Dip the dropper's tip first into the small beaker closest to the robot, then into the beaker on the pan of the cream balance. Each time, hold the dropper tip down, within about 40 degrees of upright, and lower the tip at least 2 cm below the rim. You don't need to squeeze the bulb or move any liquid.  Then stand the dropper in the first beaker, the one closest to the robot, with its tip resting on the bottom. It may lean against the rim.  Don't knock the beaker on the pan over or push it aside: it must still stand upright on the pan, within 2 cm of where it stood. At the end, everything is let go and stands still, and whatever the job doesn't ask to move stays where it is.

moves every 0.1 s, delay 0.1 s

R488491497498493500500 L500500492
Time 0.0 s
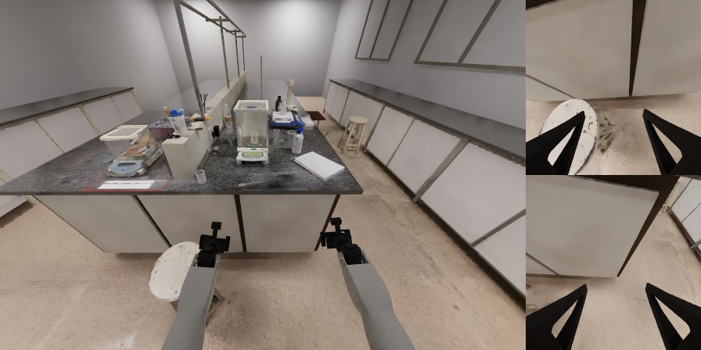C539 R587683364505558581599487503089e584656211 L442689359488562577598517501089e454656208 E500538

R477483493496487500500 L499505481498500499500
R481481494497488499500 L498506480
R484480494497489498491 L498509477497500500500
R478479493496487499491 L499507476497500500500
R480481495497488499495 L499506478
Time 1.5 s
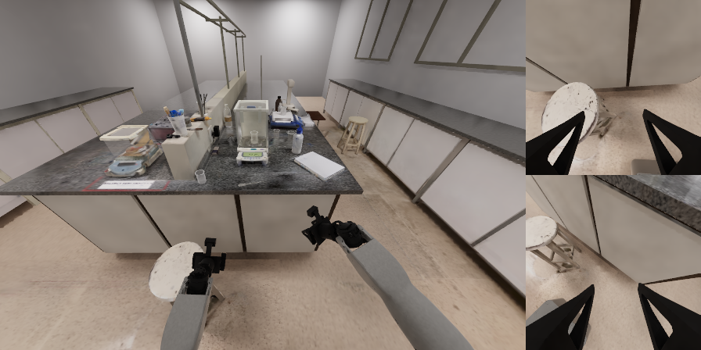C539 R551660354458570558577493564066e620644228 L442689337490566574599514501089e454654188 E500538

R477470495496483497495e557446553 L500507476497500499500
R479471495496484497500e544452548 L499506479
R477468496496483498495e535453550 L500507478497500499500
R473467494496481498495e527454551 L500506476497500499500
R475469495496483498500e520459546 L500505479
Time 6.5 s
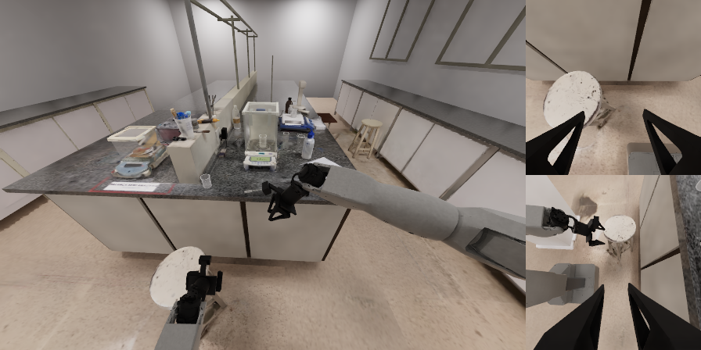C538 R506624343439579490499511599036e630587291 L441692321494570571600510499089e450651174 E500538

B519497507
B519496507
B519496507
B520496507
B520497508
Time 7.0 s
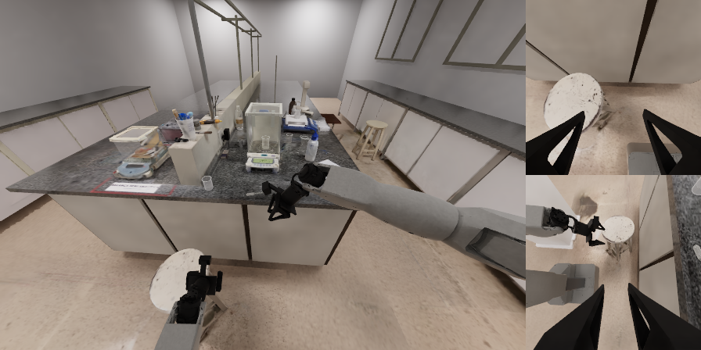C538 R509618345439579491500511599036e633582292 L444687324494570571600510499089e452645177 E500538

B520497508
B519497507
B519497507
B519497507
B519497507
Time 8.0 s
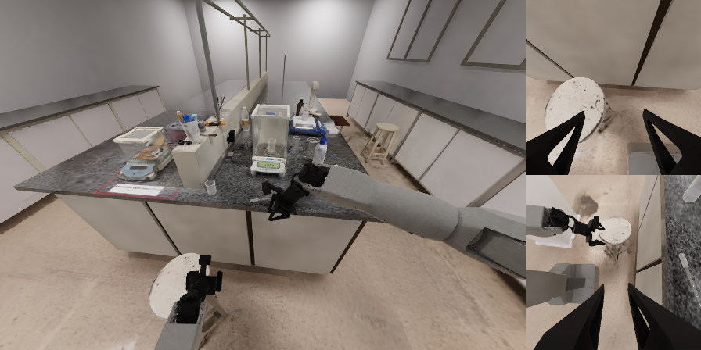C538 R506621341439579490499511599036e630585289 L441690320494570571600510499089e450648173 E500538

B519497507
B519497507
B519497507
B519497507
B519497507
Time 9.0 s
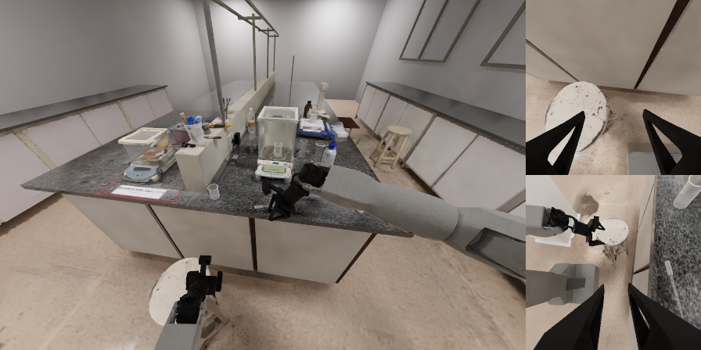C538 R508622339439579491499511599036e633586286 L443691317494570571600510499089e452649170 E500538

B519498507
B519498507
B520499507
B520499508
B520499508
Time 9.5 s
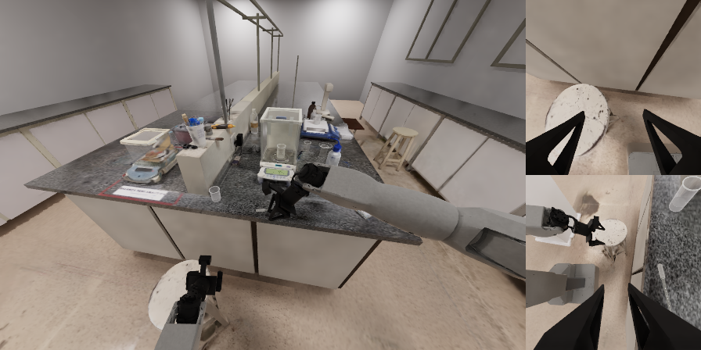C539 R504623343439579489497511599036e630587292 L440691320492570571600510501089e451650173 E500538

B520499507
B519499507
B519499507
B519499507
B519499507
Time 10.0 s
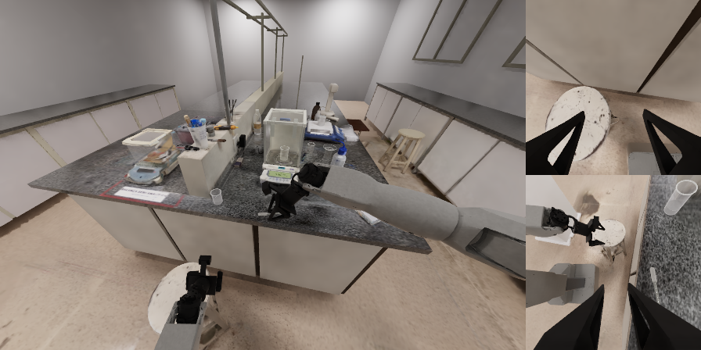C538 R505620347439579490498511599036e630583296 L440688325493570571600510500089e451647178 E500538

B520499507
B520499507
B520500507
B519500508
B519500508
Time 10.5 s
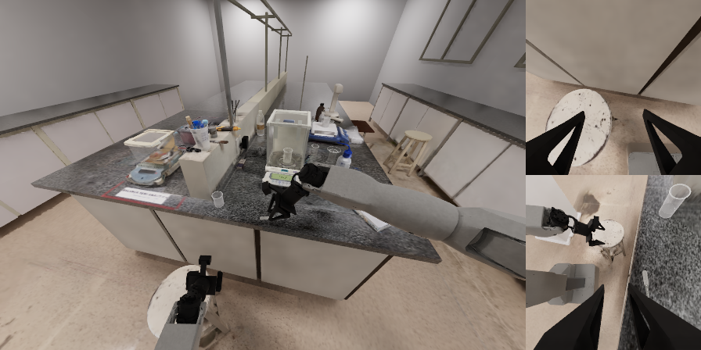C538 R504620345439579490499511599036e629583292 L439688323494570571600510499089e448647176 E500538

B519499507
B519499507
B520499507
B520499507
B520499507
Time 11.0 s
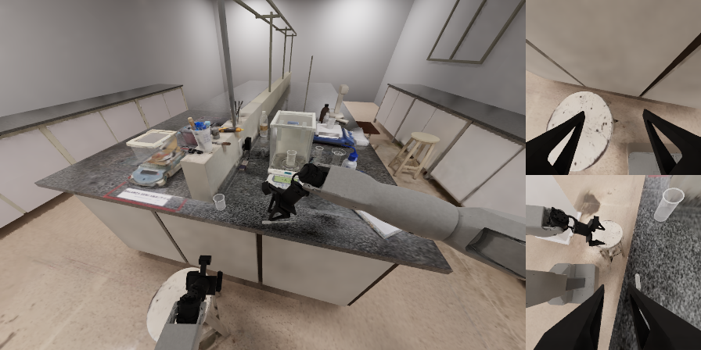C538 R505624344439579491499511599036e630587291 L441692323494570571600510499089e449651176 E500538

B520499507
B519499507
B519499507
B519499508
B519499508
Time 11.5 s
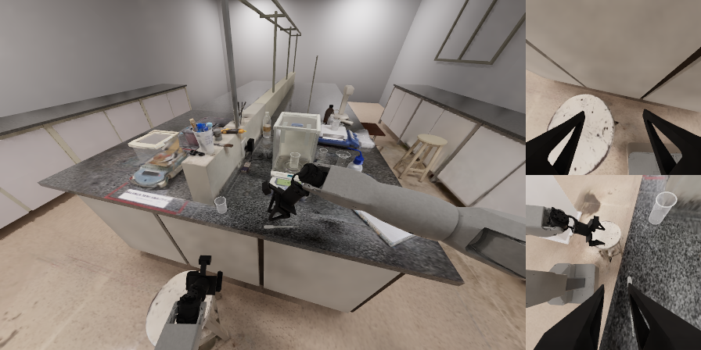C538 R505627341439579490499511599036e630591289 L440696320494570571600510499089e449654173 E500538

B520499507
B520499507
B520500507
B515500505
B510500503
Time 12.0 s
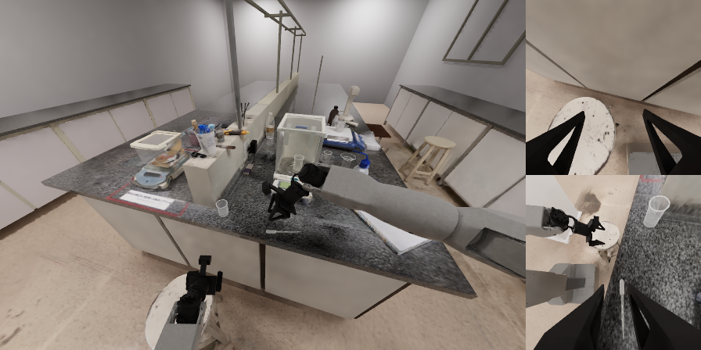C538 R507622343439579490498511599036e633585291 L443690320493570571600510500089e453649173 E500538

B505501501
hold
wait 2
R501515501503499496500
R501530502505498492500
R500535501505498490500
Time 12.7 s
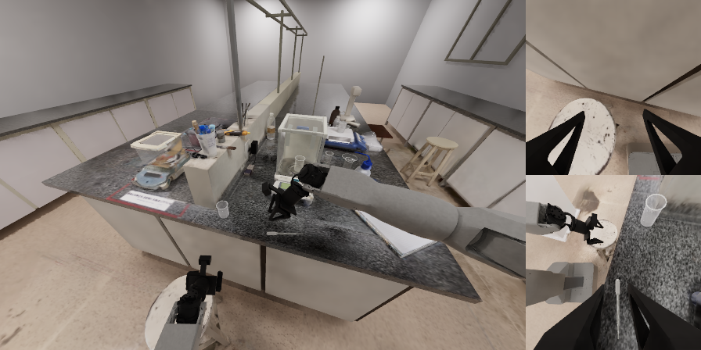C538 R509626345442581492498508600036e633586293 L444691322493570571600510500089e454650175 E500538

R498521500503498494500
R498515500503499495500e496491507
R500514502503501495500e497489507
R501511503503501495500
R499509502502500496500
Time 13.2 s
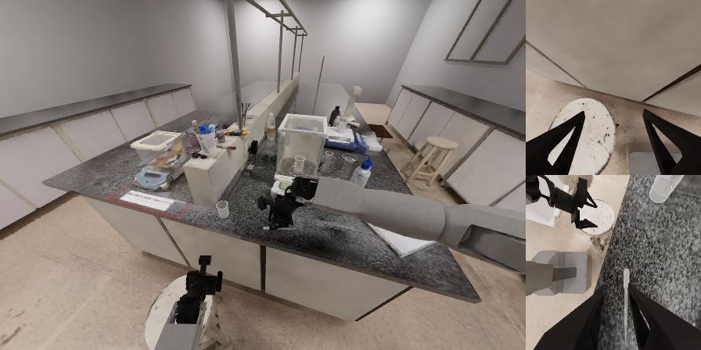C538 R509638345452588496497503600036e631584295 L444691322493570571600510500089e454650175 E500538

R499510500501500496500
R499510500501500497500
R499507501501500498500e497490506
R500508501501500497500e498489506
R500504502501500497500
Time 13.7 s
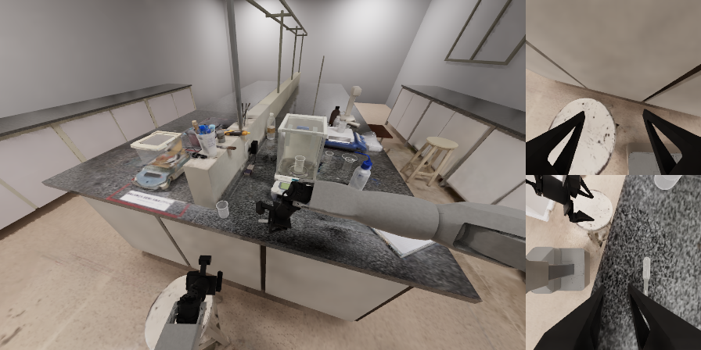C538 R510644344457590498498501600036e629583297 L444691322493570571600510500089e454650175 E500538

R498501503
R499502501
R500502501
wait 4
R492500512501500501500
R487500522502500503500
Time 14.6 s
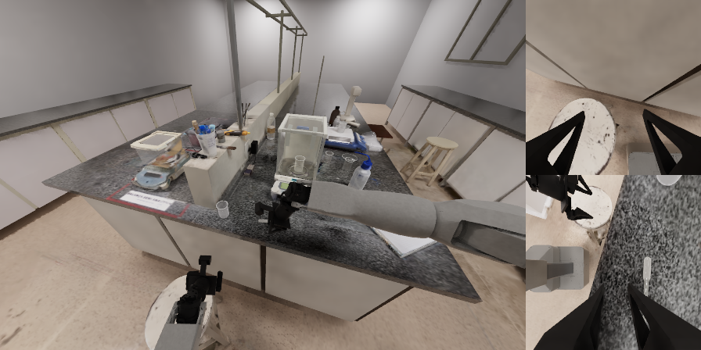C538 R509644346458591499498500600036e628582298 L444691322493570571600510500089e454650175 E500538

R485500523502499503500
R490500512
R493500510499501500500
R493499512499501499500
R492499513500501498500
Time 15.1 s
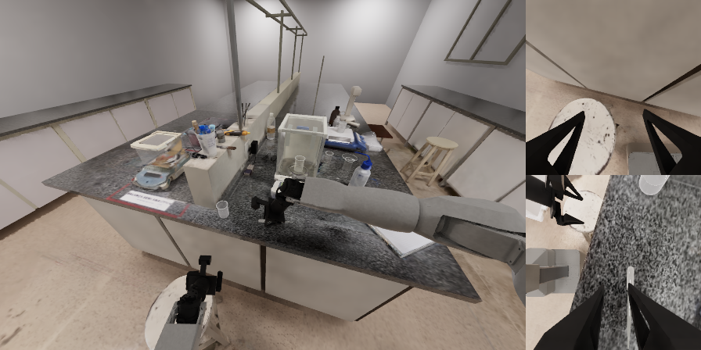C538 R504645354456590500499499600036e622583301 L444691322493570571600510500089e454650175 E500538

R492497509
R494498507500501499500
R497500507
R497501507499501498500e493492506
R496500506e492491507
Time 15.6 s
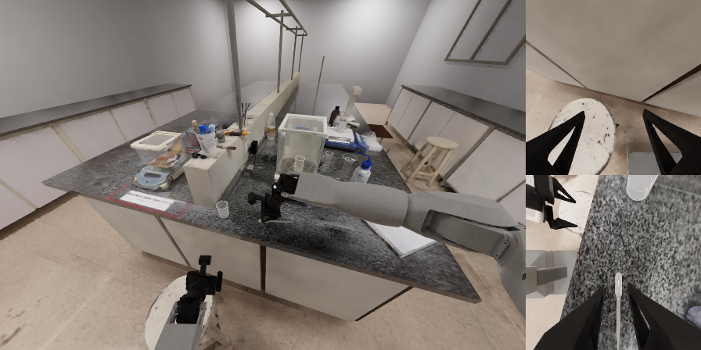C538 R502645359458591501501499600036e618582304 L444691322493570571600510500089e454650175 E500538

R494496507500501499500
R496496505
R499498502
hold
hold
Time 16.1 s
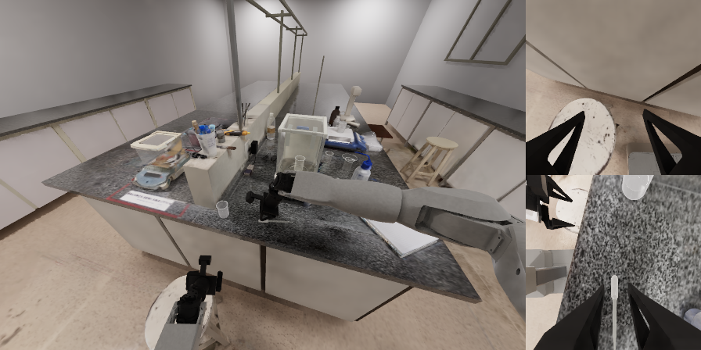C538 R500645360460592501501499600036e615580306 L444691322493570571600510500089e454650175 E500538

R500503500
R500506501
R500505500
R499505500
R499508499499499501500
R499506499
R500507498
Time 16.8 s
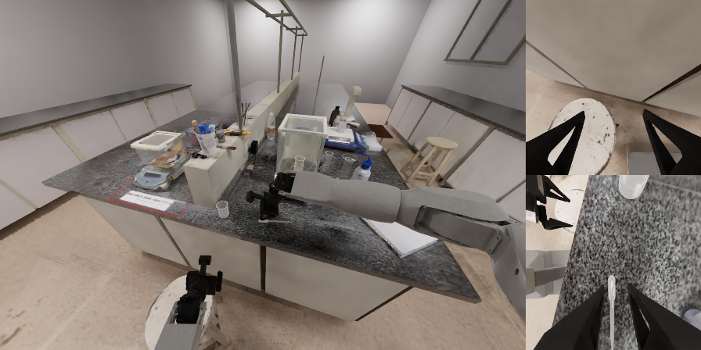C538 R500646362459591501502499600036e615580306 L444691322493570571600510500089e454650175 E500538

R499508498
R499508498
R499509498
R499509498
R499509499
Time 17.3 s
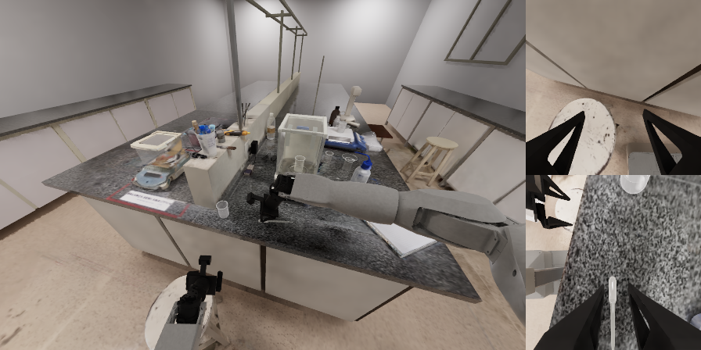C538 R500649361459591501502500600036e614582306 L444691322493570571600510500089e454650175 E500538

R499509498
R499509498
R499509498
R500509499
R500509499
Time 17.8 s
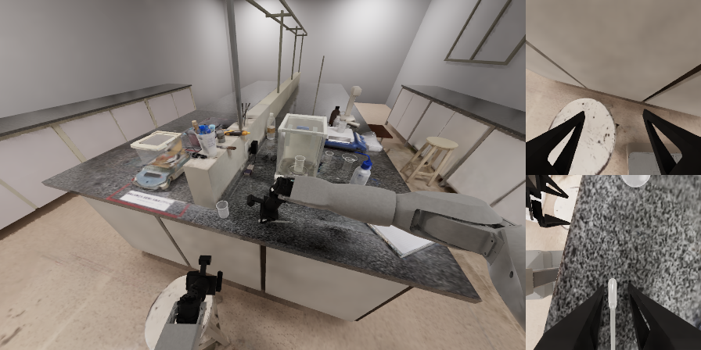C538 R500652361459591500502500600036e614583305 L444691322493570571600510500089e454650175 E500538

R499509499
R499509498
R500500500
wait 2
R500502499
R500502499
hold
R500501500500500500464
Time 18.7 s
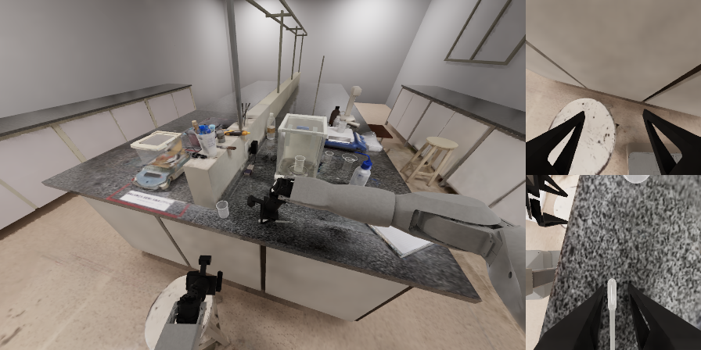C538 R500653361459591500502501600036e614584305 L444691322493570571600510500089e454650175 E500538

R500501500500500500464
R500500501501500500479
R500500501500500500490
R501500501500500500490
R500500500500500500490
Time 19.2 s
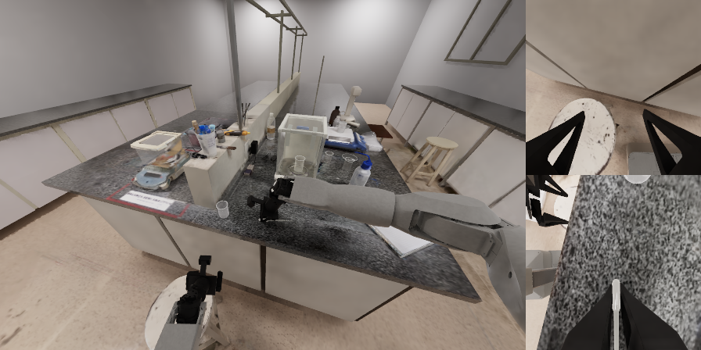C538 R500653361459591500501501600011e614583305 L444691322493570571600510500089e454650175 E500538

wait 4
R498483500500500501490
R495467500500500503490
R485455499501499508490
R478449500503499512490
R472454497503498516490
R468459494502497518490
R467464492502497518490
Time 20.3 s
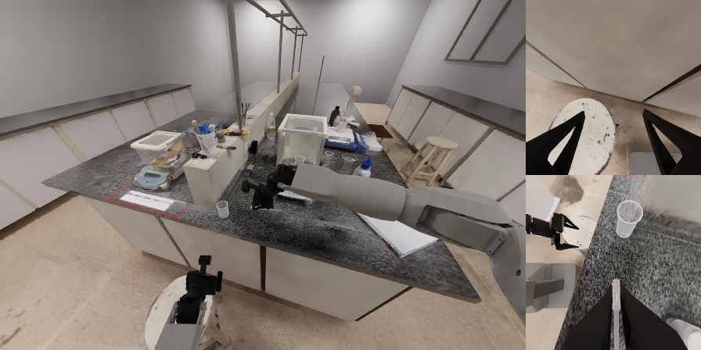C538 R490630362442582504500495600011e615581306 L444691322493570571600510500089e454650175 E500538

R467464491502497517490
R466464491501497518490
R465463492502497519490
R467469493502497519490
R469474492502497518490
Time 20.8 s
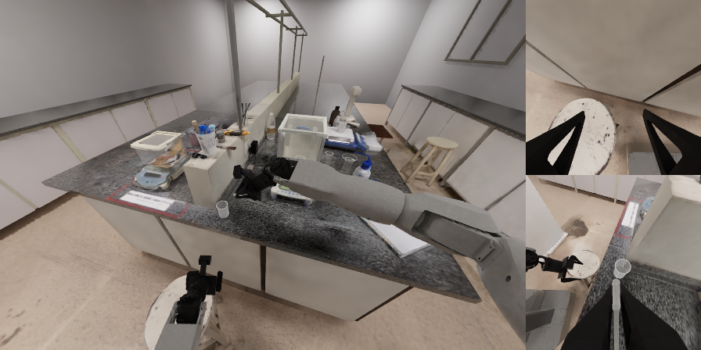C538 R474611361419559505498489599011e612588304 L444691322493570571600510500089e454650175 E500538

R471479494502497518490
R472480495502496518490
R474485497502497518490
R475488498502497518490
R477492498502497518490
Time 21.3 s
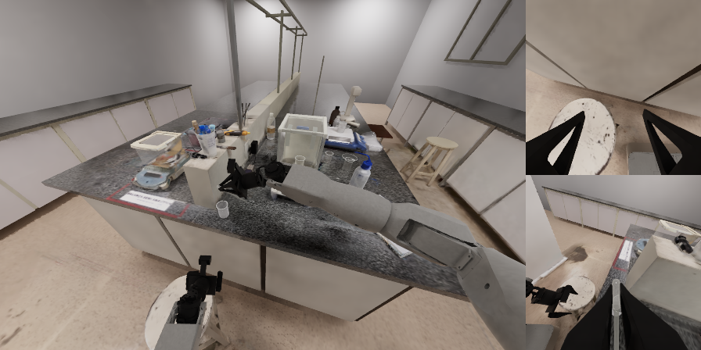C538 R460600359405530503498482598011e606596303 L444691322493570571600510500089e454650175 E500538

R479495499502497518490e477529491
R487498498500498511490e485521493
R488501497500498509490
R488498499501498510490
R488494501502498512490
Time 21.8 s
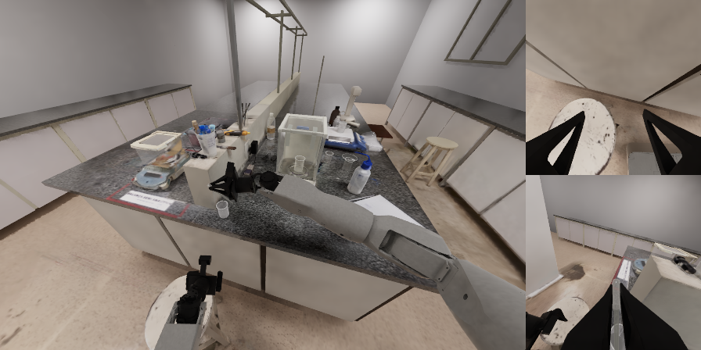C538 R452598359400506500499478598011e598606300 L444691322493570571600510500089e454650175 E500538

R491498498500499507490
R493500498500499505490
R494497500501499506490
R494495501501499507490
R491497499501498507490
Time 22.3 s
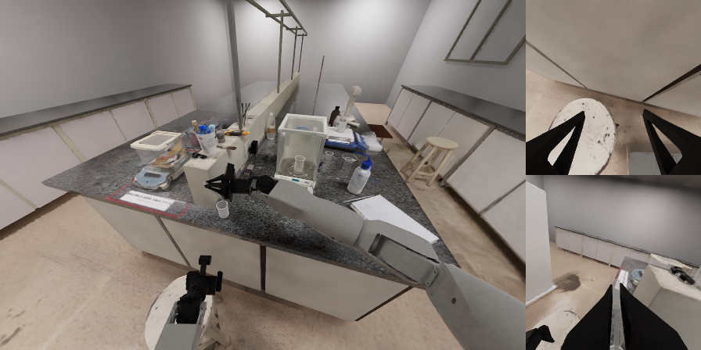C538 R449597360400493499501476597011e592610299 L444691322493570571600510500089e454650175 E500538

R491498498501498507490
R494498499500499505490
R498498499
R500498500
R501497501
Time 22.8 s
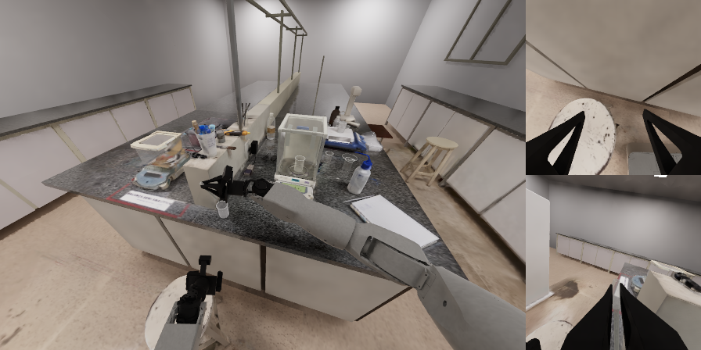C538 R446597360401486498501475597011e588613298 L444691322493570571600510500089e454650175 E500538

R501497500
R501497499
R500498499
hold
hold
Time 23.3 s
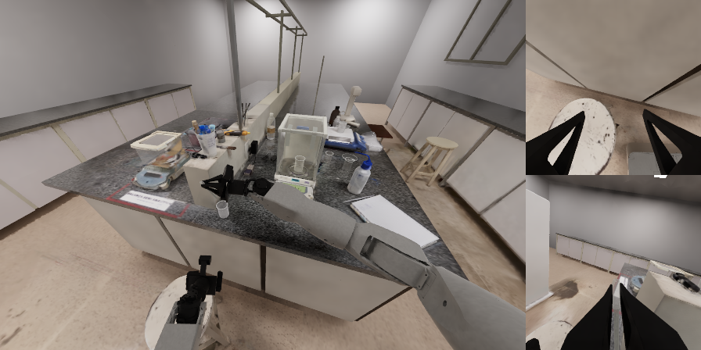C538 R446596360401486498501474597011e588613298 L444691322493570571600510500089e454650175 E500538

R501509500
R502519501
R503526502
R503528502500499500490
R503527502
R502524503
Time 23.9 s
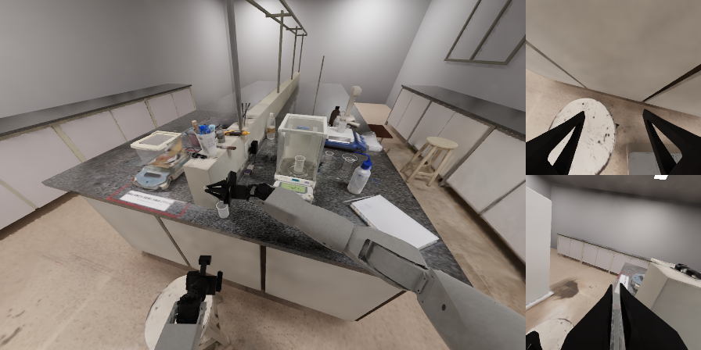C538 R448604361401484496501474597011e588615296 L444691322493570571600510500089e454650175 E500538

R501515502
R501513501
R501512501
R501514501e496508494
R500512500e496507495
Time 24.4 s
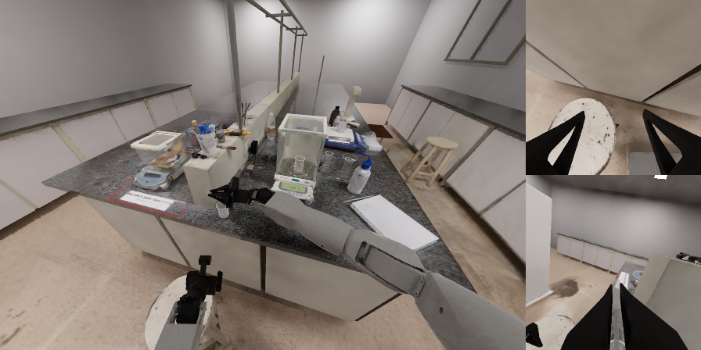C538 R449611362401484496500474596011e586617295 L444691322493570571600510500089e454650175 E500538

R499510499
R500507500
R501507502
R501508502
R501508501
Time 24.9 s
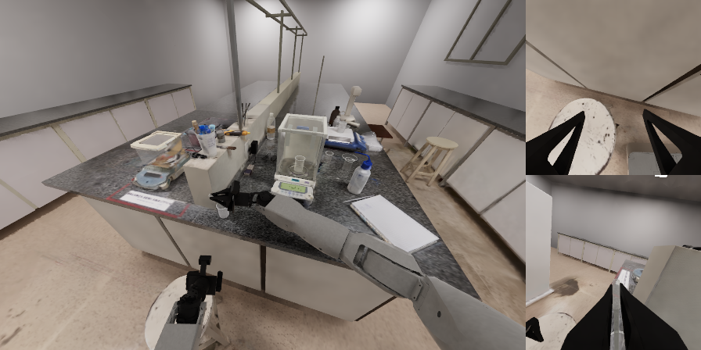C538 R449615363401484496501474597011e585619293 L444691322493570571600510500089e454650175 E500538

R500506500
R499505499
R499503499
R499502499
R499502499
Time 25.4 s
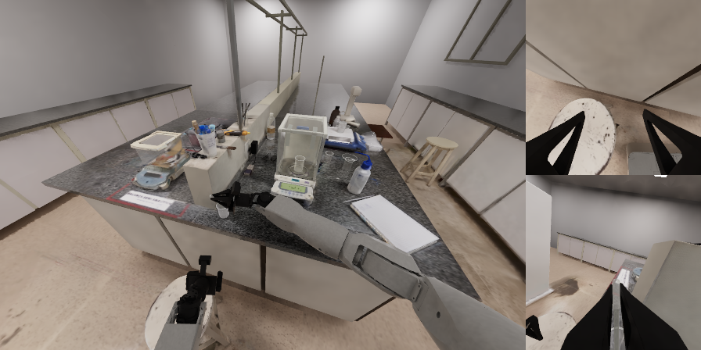C538 R449617363401484496501474597011e585619293 L444691322493570571600510500089e454650175 E500538

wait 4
R500500500500500500540
R500500500500500500540
R500500500500500500540
R500500500500500500529
R500500500500500500516
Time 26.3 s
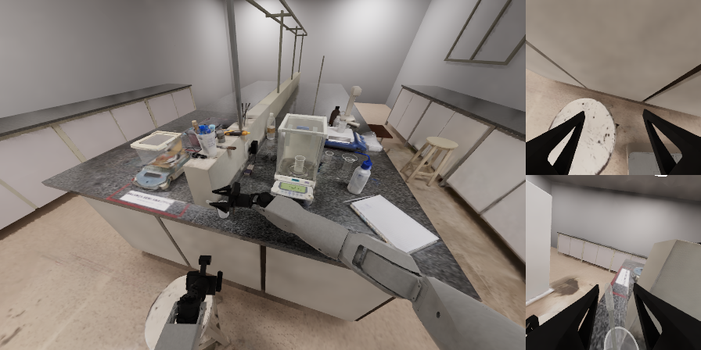C538 R449617363401484496501474597056e585619293 L444691322493570571600510500089e454650175 E500538

R500500500500500500507
hold
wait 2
R511499500500501498500
R520498500
R521499502500501497500
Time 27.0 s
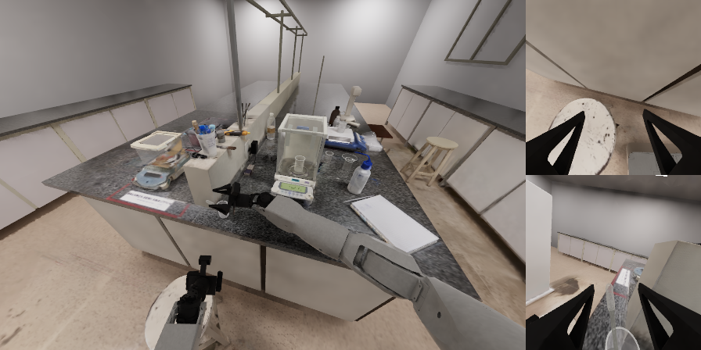C538 R450616362401485496500474597067e586619293 L444691322493570571600510500089e454650175 E500538

R517502504500502492500
R511499501501502488500
R505493499503502485500
R501491501504503483500
R500491501504503482500
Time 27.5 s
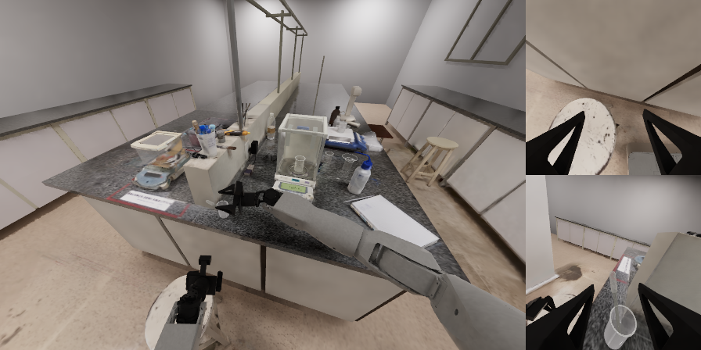C538 R455619362400504500498473596067e595615294 L444691322493570571600510500089e454650175 E500538

R499493500504503482500e506482511
R499494500504503482500e503482511
R498494499503503483500
R498494499503503483500
R498491501504504482500
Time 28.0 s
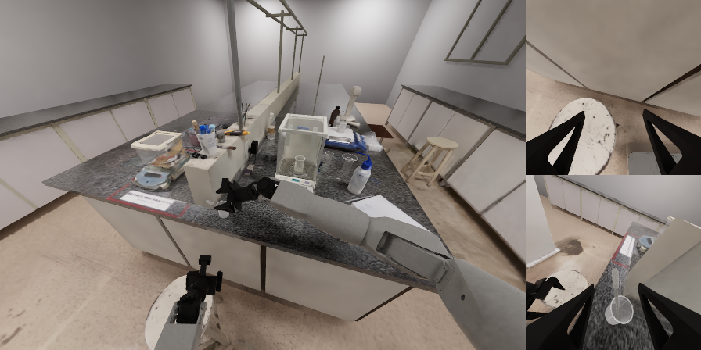C538 R454619361407537506494470595067e597605301 L444691322493570571600510500089e454650175 E500538

R498491501504503482500
R495491499504502483500
R494491498503502483500
R495492497503503482500
R495491497504503482500
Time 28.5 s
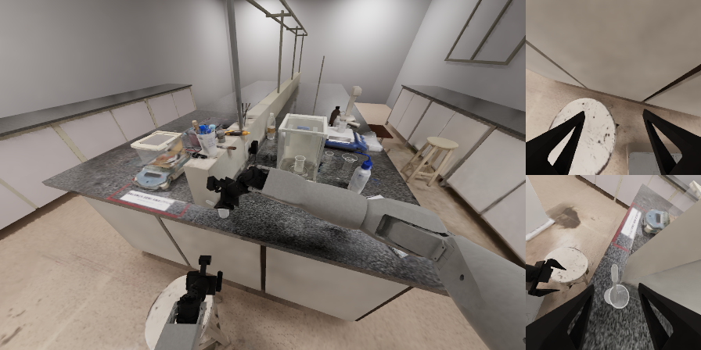C538 R454619361425564514490468594067e594593308 L444691322493570571600510500089e454650175 E500538

R494490497504502483500
R495490498502501490500
R496492500
R500498502
R503501502
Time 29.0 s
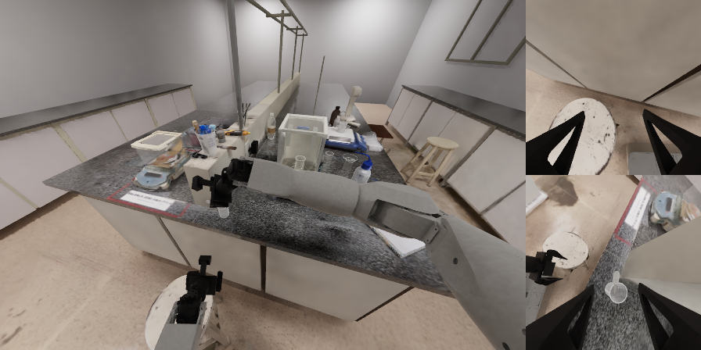C538 R451616359438576518486466593067e587583313 L444691322493570571600510500089e454650175 E500538

R502501501
R502500501
R502500501
hold
hold
hold
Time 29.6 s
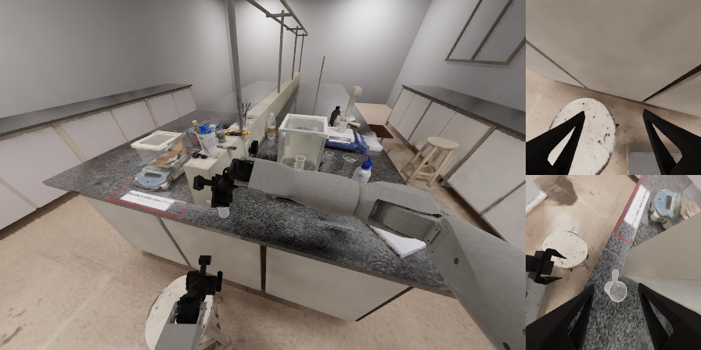C538 R452616360438577518486467593067e588583313 L444691322493570571600510500089e454650175 E500538

hold
R494506502500500503486
R490511503501500504486
R490514502500501504492
R490511499499500502491
R490508500500499501491
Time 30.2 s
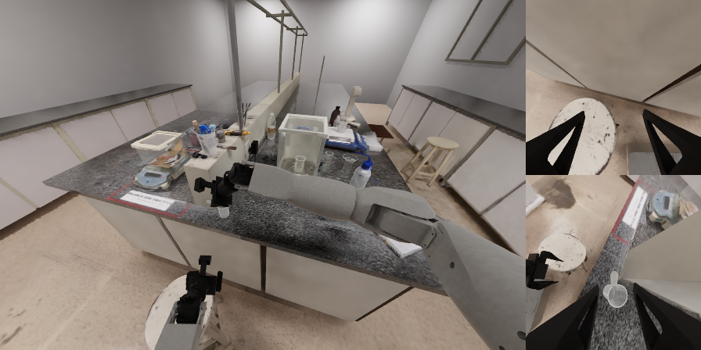C538 R450620361436574519489466593050e587587312 L444691322493570571600510500089e454650175 E500538

R491505501500500501495
R493502501
R494503500500500501493e497496502
R494505500500499501493e496496502
R494505501
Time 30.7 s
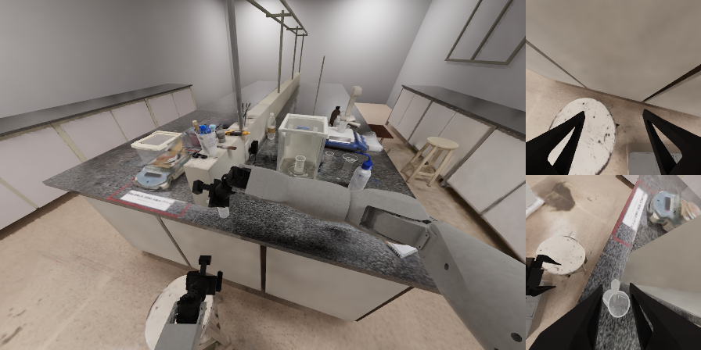C538 R447623361435573519489466594038e584588312 L444691322493570571600510500089e454650175 E500538

R494501502
R495499500501500500464
R497499499501500500464
R498499500501500500479
R498499500500500500490
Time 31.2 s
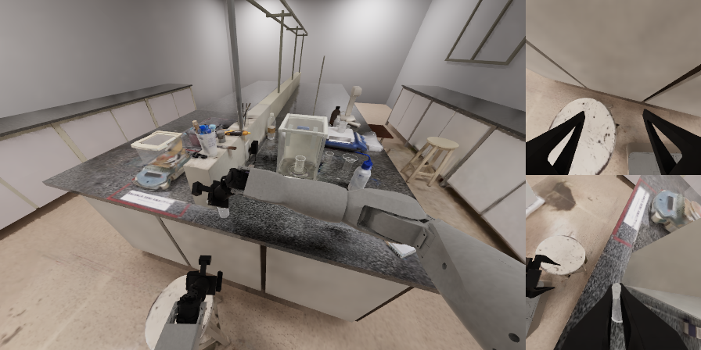C538 R446625362434573519489466593011e583588312 L444691322493570571600510500089e454650175 E500538

R498498500500500500490
R498499499500500500490
hold
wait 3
R499492498
R498485497
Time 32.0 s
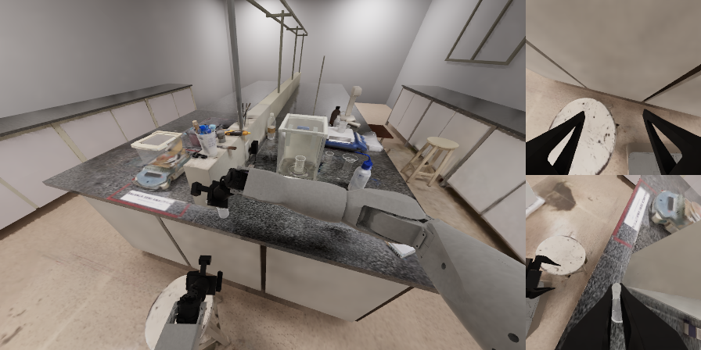C538 R446624362435573519489466593011e583587312 L444691322493570571600510500089e454650175 E500538

R497475496
R495468494
R494465492
R495465492
R494463492
